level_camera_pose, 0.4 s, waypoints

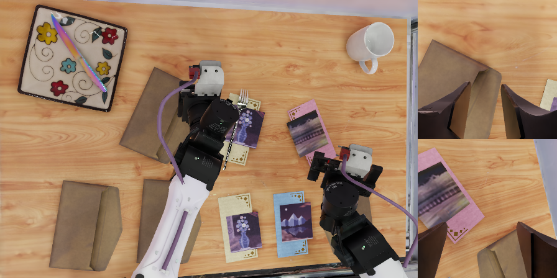R 458 719 -73, 45 51 73, 86 -45 -22, 86. L 111 775 90, -1 65 76, 100 -1 3, 38. Camera 857, 18 98 -3, 98 -18 0
R615680232545551573586455478086 L528694272499565576600499503038

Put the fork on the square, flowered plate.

L560692268523550583597499474042
